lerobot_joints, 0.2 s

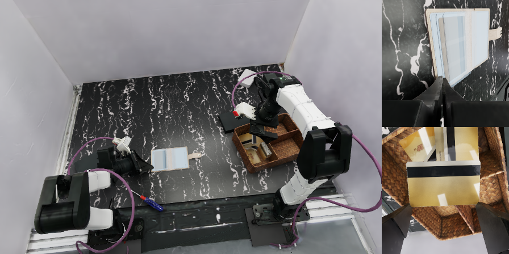R joints 3 93 80 -77 -11 -74, 281 -291 139, -1 17 -99, 97 -22 -5, 85. L joints 0 81 16 17 43 -24, 239 181 17, 49 -68 -54, -9 -66 75, 0. Camera -143 26 891, 54 -4 -84, -10 -99 -2
{"right_j1.pos": 3.3, "right_j2.pos": 93.4, "right_j3.pos": 79.8, "right_j4.pos": -76.6, "right_j5.pos": -10.8, "right_j6.pos": -73.5, "right_grip.pos": 94, "left_j1.pos": 0.1, "left_j2.pos": 81.4, "left_j3.pos": 16.1, "left_j4.pos": 16.7, "left_j5.pos": 42.9, "left_j6.pos": -24.1, "left_grip.pos": 0}

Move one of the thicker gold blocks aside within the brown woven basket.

{"right_j1.pos": 0.3, "right_j2.pos": 96.4, "right_j3.pos": 82.2, "right_j4.pos": -75.5, "right_j5.pos": -7.8, "right_j6.pos": -63.4, "right_grip.pos": 87, "left_j1.pos": 0.1, "left_j2.pos": 82.1, "left_j3.pos": 15.8, "left_j4.pos": 15.5, "left_j5.pos": 41.1, "left_j6.pos": -23.8, "left_grip.pos": 0}
